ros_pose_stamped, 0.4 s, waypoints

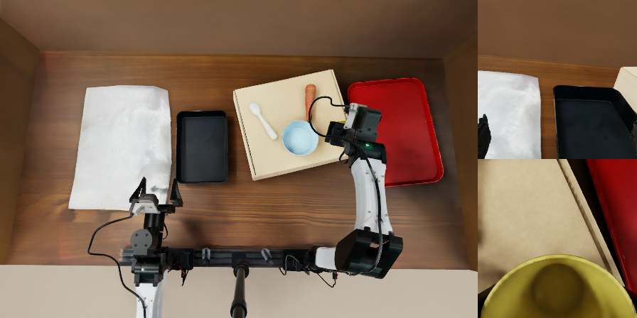R 418 -333 155, 47 -9 -88, -19 -98 0, 74. L 243 242 184, 100 -4 -8, -3 -99 12, 95. Camera 154 0 1056, 18 0 -98, 1 -100 0
right_pose: {position: {x: 0.4176, y: -0.3330, z: 0.1547}, orientation: {x: 0.964, y: -0.092, z: 0.248, w: 0.025}}
right_gripper: {position: 0.0737}
left_pose: {position: {x: 0.2427, y: 0.2423, z: 0.1838}, orientation: {x: 0.734, y: 0.028, z: 0.677, w: 0.053}}
left_gripper: {position: 0.0948}

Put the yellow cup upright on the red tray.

right_pose: {position: {x: 0.4168, y: -0.3665, z: 0.1935}, orientation: {x: 0.964, y: -0.091, z: 0.249, w: 0.022}}
right_gripper: {position: 0.0639}
left_pose: {position: {x: 0.2427, y: 0.2423, z: 0.1841}, orientation: {x: 0.733, y: 0.028, z: 0.677, w: 0.053}}
